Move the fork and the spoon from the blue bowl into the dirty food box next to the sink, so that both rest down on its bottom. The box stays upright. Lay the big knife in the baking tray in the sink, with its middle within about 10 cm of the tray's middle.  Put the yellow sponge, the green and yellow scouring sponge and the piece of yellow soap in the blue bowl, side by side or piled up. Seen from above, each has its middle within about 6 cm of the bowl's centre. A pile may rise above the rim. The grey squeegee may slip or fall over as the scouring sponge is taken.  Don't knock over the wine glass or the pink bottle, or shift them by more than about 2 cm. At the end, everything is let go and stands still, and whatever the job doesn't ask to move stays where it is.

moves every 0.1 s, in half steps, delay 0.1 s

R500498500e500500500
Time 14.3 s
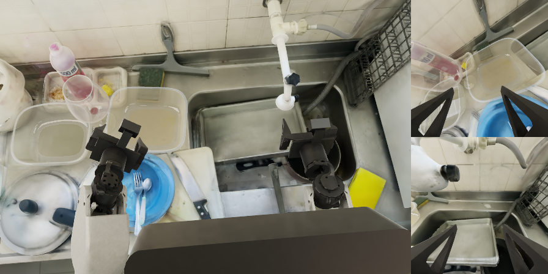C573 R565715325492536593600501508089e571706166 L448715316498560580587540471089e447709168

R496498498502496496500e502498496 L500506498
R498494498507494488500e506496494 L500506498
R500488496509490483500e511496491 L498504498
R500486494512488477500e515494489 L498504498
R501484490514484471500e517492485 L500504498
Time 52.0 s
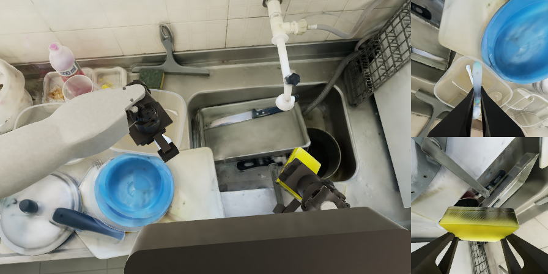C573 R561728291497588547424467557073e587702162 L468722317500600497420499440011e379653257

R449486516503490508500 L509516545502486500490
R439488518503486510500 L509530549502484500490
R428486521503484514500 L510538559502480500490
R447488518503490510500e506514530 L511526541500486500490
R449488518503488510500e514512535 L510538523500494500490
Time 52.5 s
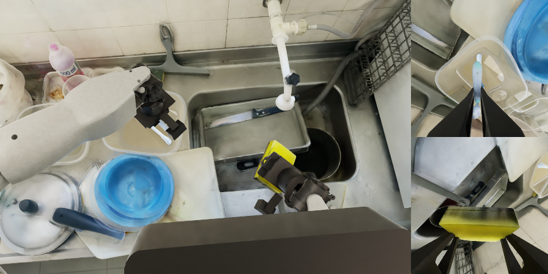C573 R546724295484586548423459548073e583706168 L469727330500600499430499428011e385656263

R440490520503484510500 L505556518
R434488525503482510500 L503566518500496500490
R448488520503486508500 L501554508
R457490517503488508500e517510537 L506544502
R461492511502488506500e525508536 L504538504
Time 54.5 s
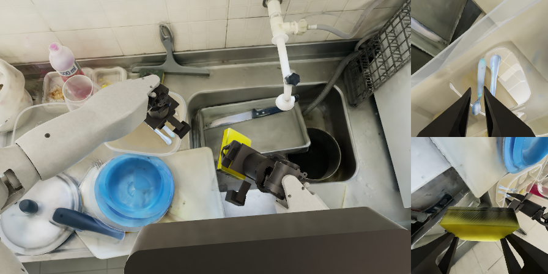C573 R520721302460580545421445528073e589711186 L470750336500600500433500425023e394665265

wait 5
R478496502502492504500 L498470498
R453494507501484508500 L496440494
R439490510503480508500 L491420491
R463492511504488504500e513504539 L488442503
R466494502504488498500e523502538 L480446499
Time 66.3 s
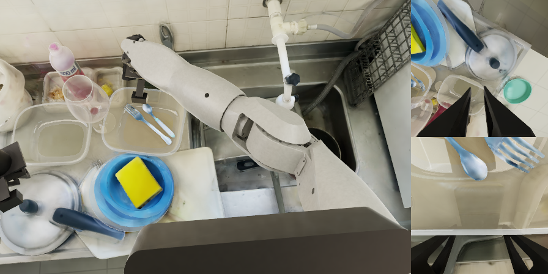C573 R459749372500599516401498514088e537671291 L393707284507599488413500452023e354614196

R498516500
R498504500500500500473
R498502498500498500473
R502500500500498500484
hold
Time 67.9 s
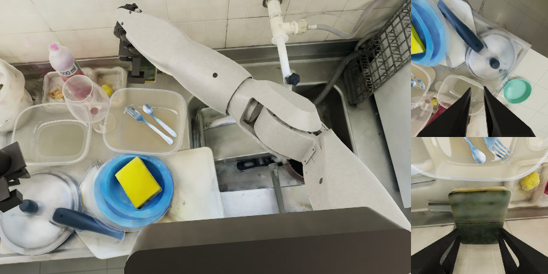C573 R459726377499599516400498506065e541665297 L393707284507599488413500452023e354614196

R504506498
R504506498
R504504500
hold
hold
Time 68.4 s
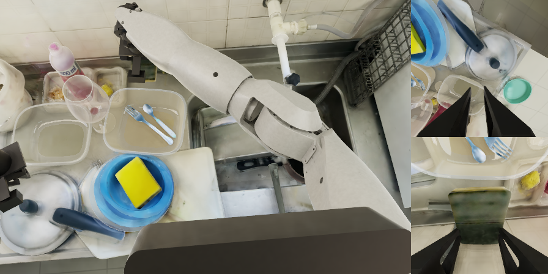C573 R459726377500599516400499506065e541665297 L393707284507599488413500452023e354614196

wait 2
R498490472
R498480444500500496500
R499478426
R499488452
R501488454498500498500
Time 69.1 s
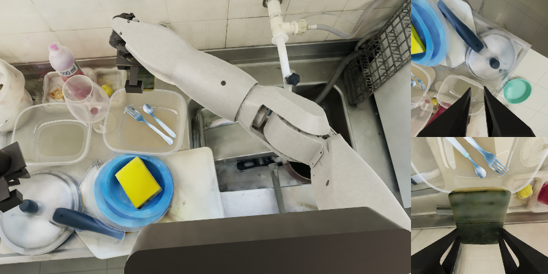C573 R459723367501599515400500506065e547669296 L393707284507599488413500452023e354614196

R506484444498502494500e528504502
R499476430500500494500e532502504
R497484456
R499484460500500496500
R498484446e520494507
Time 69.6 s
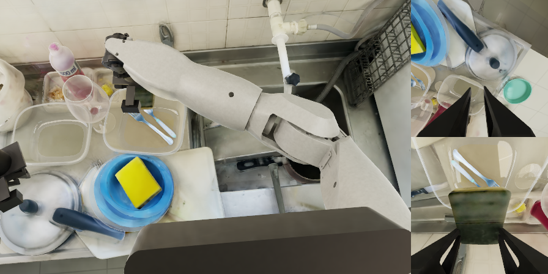C573 R459721353506599514400505506065e552671296 L393707284507599488413500452023e354614196

R497482428500500496500e525490512
R499488454
R499486460500500496500
R498486448500502496500e511482515
R495488429500500494500e513478517
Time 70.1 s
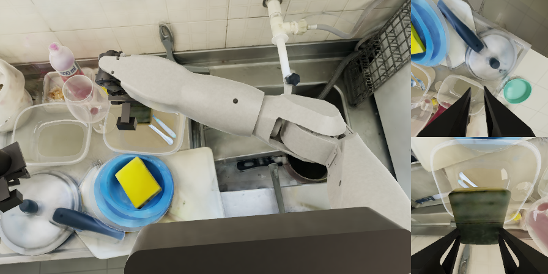C573 R459719341509599513401508507065e555671297 L393707284507599488413500452023e354614196

R495488458
R495482464502500498500
R494488445500502496500e503476516
R491490427e501470520
R493488457502498496500
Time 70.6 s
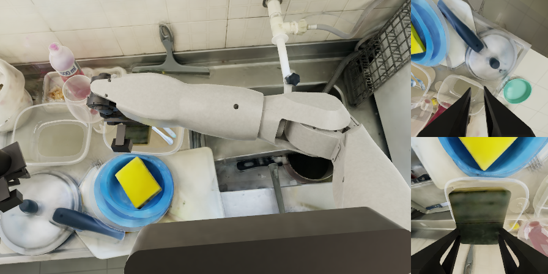C573 R459717327513598512401512509065e557668299 L393707284507599488413500452023e354614196

R491480463
R492486445500500496500e491472515
R491488425500498494500e487466519
R491486455
R487484459
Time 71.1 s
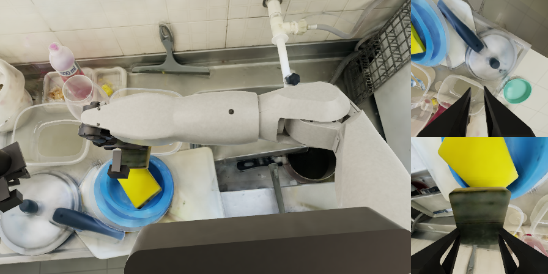C573 R458717310518598512402517508065e556661302 L393707284507599488413500452023e354614196

R490492443500500498500e483472513
R493496431498500496500e479464517
R493492455
R488498475
R495516482e488486505
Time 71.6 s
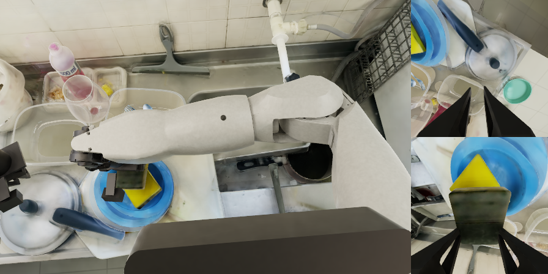C573 R457717298520597511402519508065e553658304 L393707284507599488413500452023e354614196

R497524482502500498500e490484505
R501520484
R493508487
R493506489
R497510492
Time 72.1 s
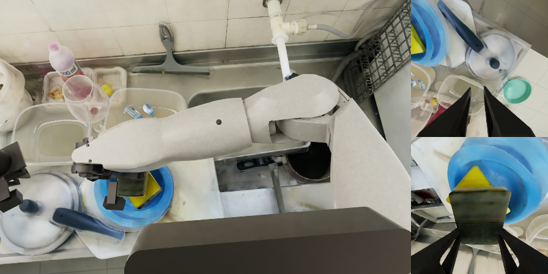C573 R457721294521597512402520508065e551656304 L393707284507599488413500452023e354614196

R497510492e494494502
R497510488e494494502
R497510490
R496500498500498500523
R494496500500500500523
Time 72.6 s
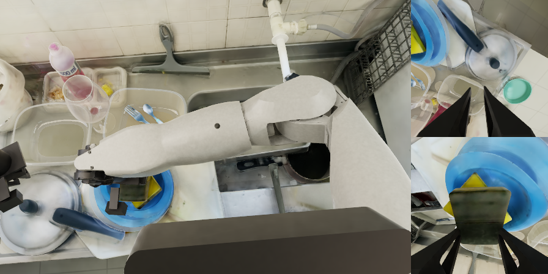C573 R457725291521597512402520508068e551657304 L393707284507599488413500452023e354614196

R496496500500500500515
R496498500
R496498500
R496496500
R498498500
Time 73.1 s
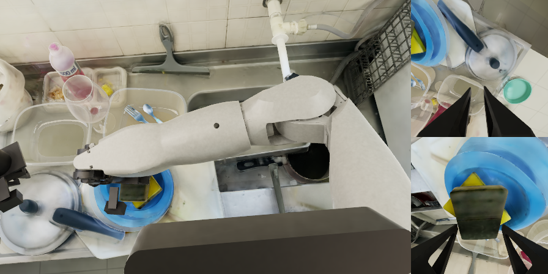C573 R457725292521597511402520508086e551657304 L393707284507599488413500452023e354614196

hold
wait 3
R499460520502494504500
R499422538501490508500
R499434566505484514500
R506474587507480515500
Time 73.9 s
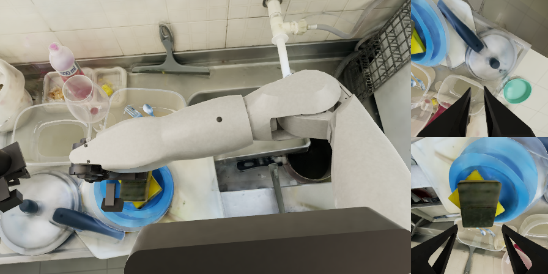C573 R454716295515598512401515502086e552654306 L393707284507599488413500452023e354614196

R514506579505480512500
R517516569501480510500
R509508575503478514500
R507506571503480514500e545524493
R509506577505482512500e543534487
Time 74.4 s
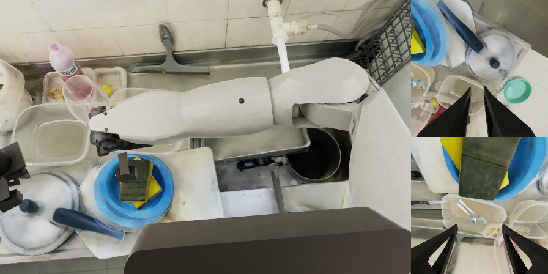C573 R454715310501599516401503484086e561649309 L393707284507599488413500452023e354614196

R505514575503480514500
R506526561501480512500
R505524565501480512500e527530486
R499518574503478514500e521536481
R497526564501482514500
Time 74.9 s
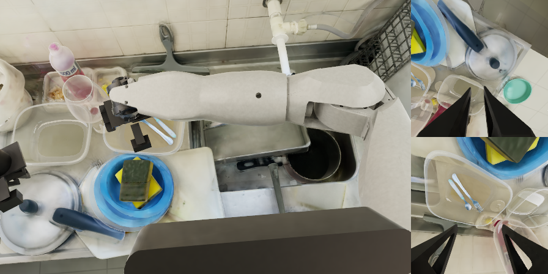C573 R454716328485597519407492465086e569654307 L393707284507599488413500452023e354614196

R500534560501482510500
R493528566503480512500
R493524568503480512500e498508496
R485524565503482510492e482508497
R476532560501484508492
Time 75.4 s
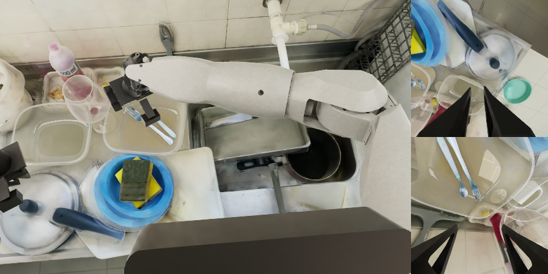C573 R450721347467593517418480447085e571657306 L393707284507599488413500452023e354614196

R464528558501484510500
R469516536502488506500
R468518532502492502487
R455518541502492504487
R446520548504492504493
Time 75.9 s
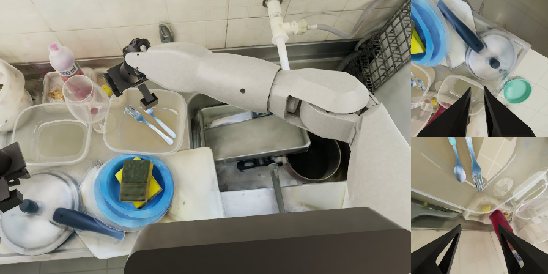C573 R443727359458590513425474439068e562657305 L393707284507599488413500452023e354614196

R458512531502494502500
R464510525502494502487
R468508524502494504487
R478512528502496500493
R478508523
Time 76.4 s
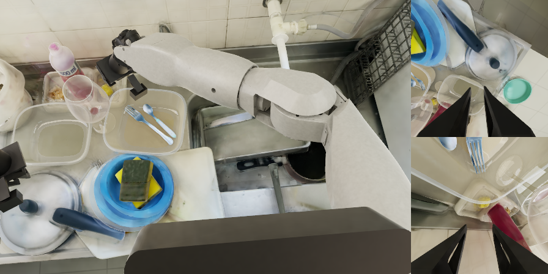C573 R433731366454588511430472434050e548655304 L393707284507599488413500452023e354614196

R479504517502498500500
R479502511
R485504509502498502500
R489506511e475510488
R491504511500498500500e475510486
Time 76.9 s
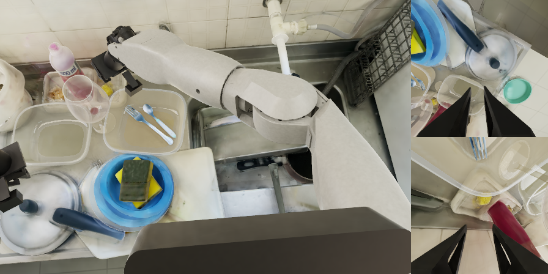C573 R429732370453588511432472433050e540654303 L393707284507599488413500452023e354614196

R491508509
R490510499
R494508496
R498504494
R502504496
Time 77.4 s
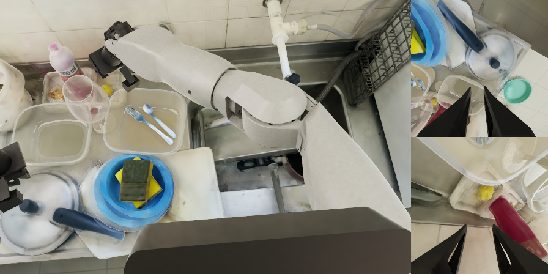C573 R427732372453587512432472433050e535655301 L393707284507599488413500452023e354614196

R502506498
R502506498
R502504498
R502504498
hold
hold
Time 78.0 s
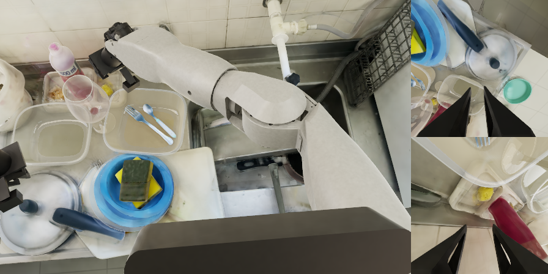C573 R427732372453587511432472432050e535655301 L393707284507599488413500452023e354614196

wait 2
R495518492502494502500
R487536483504490502500
R485548479504490502500
R476548470504490504500
R474546472502492504500e468534466
R478546476e461536461
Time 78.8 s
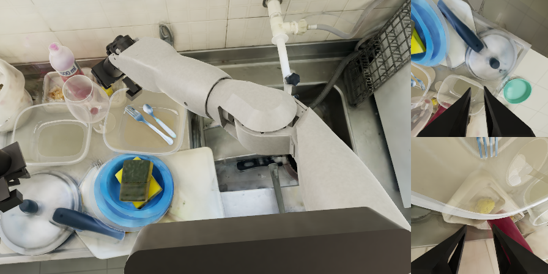C573 R426742368451587510438474426050e531658298 L393707284507599488413500452023e354614196

R484550477
R486546477
R489526487
R492510493
R500500500
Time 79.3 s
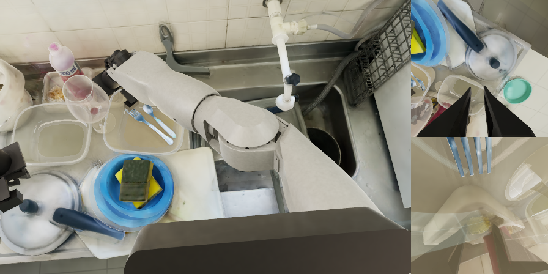C573 R422750363450586508439472426050e524663291 L393707284507599488413500452023e354614196

R500500500500500500500
R494496494
R496498500
hold
hold
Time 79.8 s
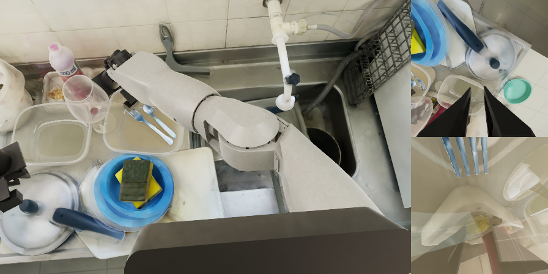C573 R422750364450586508439472426050e525663291 L393707284507599488413500452023e354614196

hold
R496496500
hold
R502498500
R504500498
R504500498
R510500503
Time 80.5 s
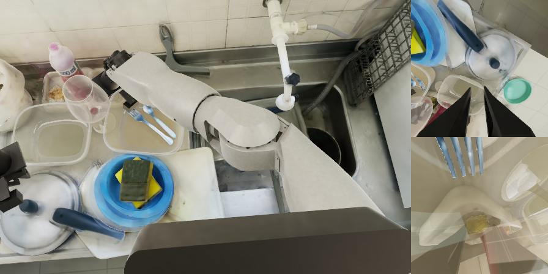C573 R421750363450586508440472425050e525663292 L393707284507599488413500452023e354614196

R510500503500502500475
R508502503500500500475
R506502502500500500484
R504500502500500500484
R504500502500502500484e500508494
